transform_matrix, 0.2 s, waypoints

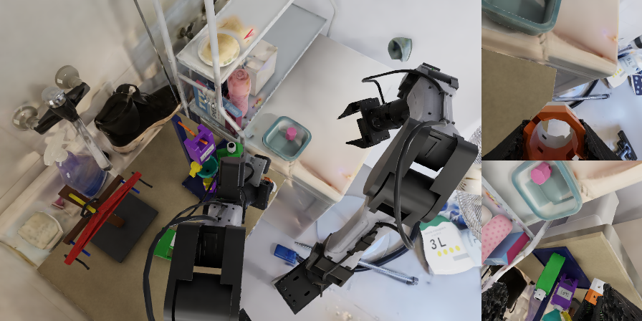R 227 -414 281, 43 27 -86, -89 27 -36, 65. L 252 -183 172, 6 -71 -70, -83 -43 37, 32. Camera 71 30 987, 32 -23 -92, -58 -81 0
right matrix: -0.136 -0.891 0.433 0.227 -0.923 0.272 0.271 -0.414 -0.359 -0.363 -0.860 0.281; gripper: 0.065
left matrix: 0.561 -0.826 0.056 0.252 -0.556 -0.426 -0.713 -0.183 0.613 0.369 -0.699 0.172; gripper: 0.032

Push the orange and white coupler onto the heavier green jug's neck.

right matrix: -0.163 -0.902 0.400 0.219 -0.778 0.366 0.510 -0.347 -0.607 -0.228 -0.761 0.270; gripper: 0.071
left matrix: 0.687 -0.725 0.049 0.237 -0.375 -0.412 -0.830 -0.164 0.622 0.552 -0.555 0.201; gripper: 0.000
